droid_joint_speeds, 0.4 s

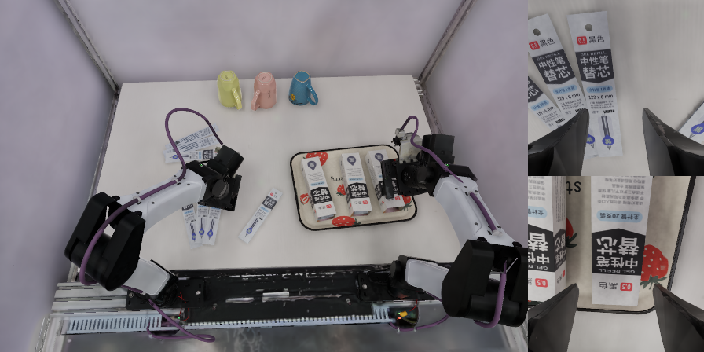R joints -12 70 42 -35 -9 -17, 253 -336 89, 47 7 -88, 14 -99 -1, 73. L joints -34 88 50 -36 -12 -19, 240 166 50, 32 0 -95, -22 -97 -8, 49. Camera -115 39 907, 46 0 -89, -3 -100 -1

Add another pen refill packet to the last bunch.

[0.00, 0.00, 0.00, 0.00, 0.00, 0.00, 0.11, 0.05, -0.01, -0.10, 0.09, -0.01, -0.01, 0.40]
